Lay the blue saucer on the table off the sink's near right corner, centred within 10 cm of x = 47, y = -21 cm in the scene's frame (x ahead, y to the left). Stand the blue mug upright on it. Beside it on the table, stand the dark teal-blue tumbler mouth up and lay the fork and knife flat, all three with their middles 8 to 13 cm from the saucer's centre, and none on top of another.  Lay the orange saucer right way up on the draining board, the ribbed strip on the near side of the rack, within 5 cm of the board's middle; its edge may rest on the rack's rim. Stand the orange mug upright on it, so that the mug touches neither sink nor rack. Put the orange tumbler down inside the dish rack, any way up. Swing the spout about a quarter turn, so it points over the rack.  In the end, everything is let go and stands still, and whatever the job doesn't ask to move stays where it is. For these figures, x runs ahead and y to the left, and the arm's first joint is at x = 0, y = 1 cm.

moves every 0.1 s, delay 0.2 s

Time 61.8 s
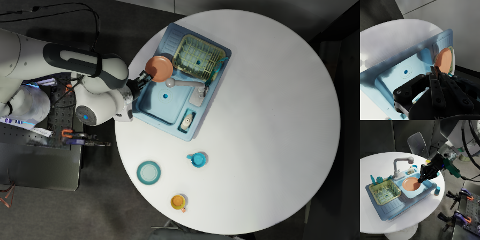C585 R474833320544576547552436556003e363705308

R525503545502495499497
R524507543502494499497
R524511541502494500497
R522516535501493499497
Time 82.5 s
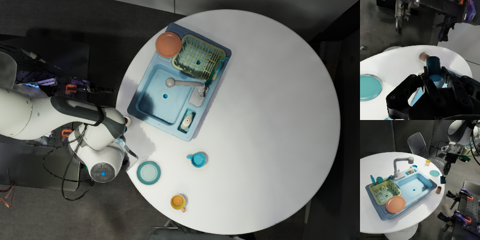C585 R444850271496590544501456590033e374707287

R510511476506517526490
R510512476506517526490
R509512476506517526490
R509513476506516527490
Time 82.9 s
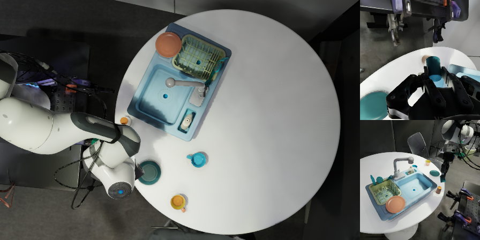C585 R445852266486583554525451583033e386712281

R509513476506516527490
R510514477506516527490
R511515478506517527490
R511515480506517527490
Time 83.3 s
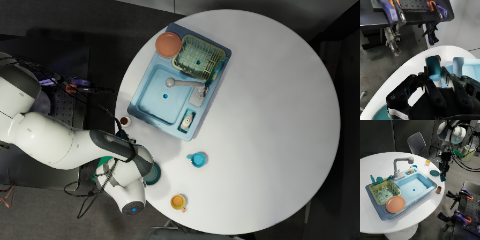C585 R446854261478574564549452573033e397720274

R512515481507518526490
R512515482507518526490
R512515482507517527490
R512516483507517527490
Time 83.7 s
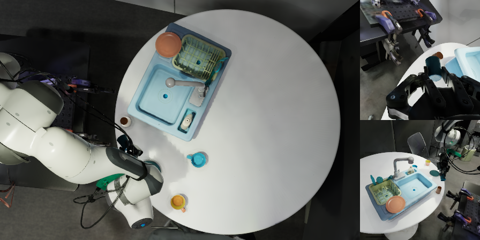C585 R447857256474563574569459559033e406730267

R512517484507517527490
R511518485507517527490
R510518487507516527490
R509517489507515527490
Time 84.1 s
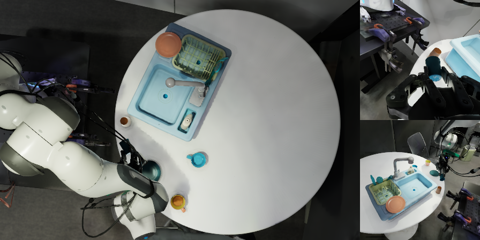C585 R449860252476550583586471542033e411741259

R508517490506514526490
R507515493505512523490
R507514495504510521490
R506515496503507517490
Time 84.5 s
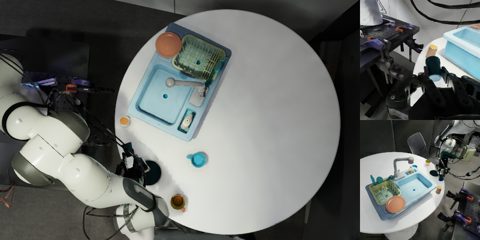C585 R450865250481538590595486526033e414752253

R506515497501504513490
R505515498501502511490
R504511499500501509490
R504510499500501508490
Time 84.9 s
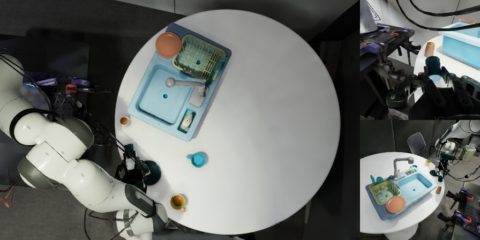C585 R450869249483534593598493520033e415758250

R504510499499500508490
R504511499499500508490
R504512500499500508490
R504510500499500507490
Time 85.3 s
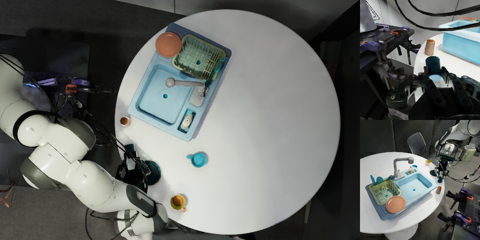C585 R450871249483533593598494520033e416760249

R504508500499500507490
R504505500499500507490
R504504500499500507490
R504503500499500507490
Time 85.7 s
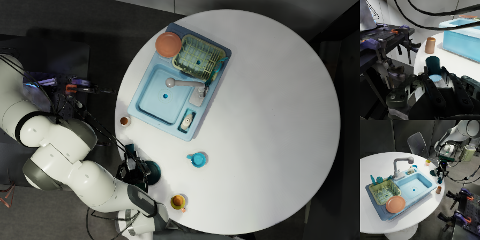C585 R450873249483533593598494520033e416762249

R504503500499500507490
R503502501500500506490
R502502502500500504490
R501501502
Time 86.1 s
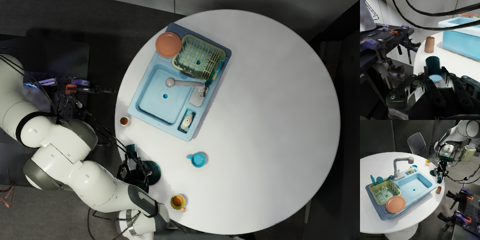C585 R451873249482533593598498519033e417763249

R500501501
hold
hold
hold
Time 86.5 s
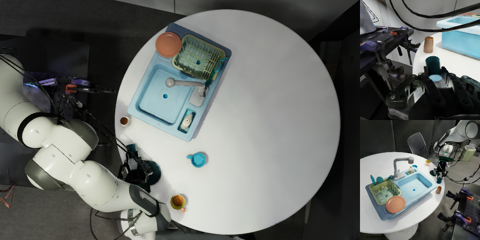C585 R452873249482532593598500519033e417764249

hold
R498501500500500500525
R498500500500500500525
R498500500500500500525
R499500500499500500518
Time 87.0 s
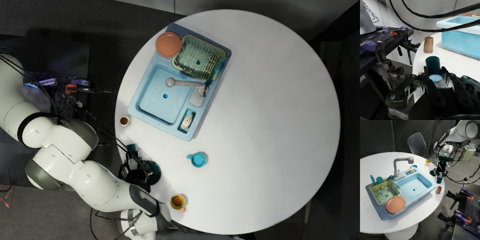C585 R452873249482532593598500519039e417764249

R499500500499500500510
hold
hold
hold
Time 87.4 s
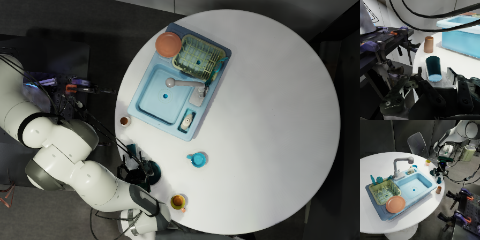C585 R451874249482532593598500519058e417764249

hold
hold
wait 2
R499498501
R499498501
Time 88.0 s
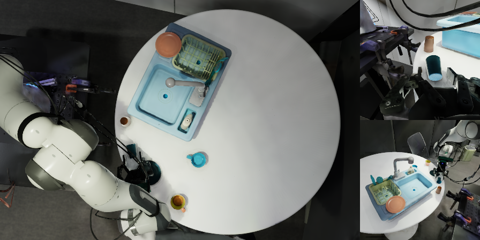C585 R451874249481533593598500519058e417764249

R499498501
R500498501496500499500
R500499501491500498500
R499499502484499497500
R498497503480499496500
R497495504476499495500
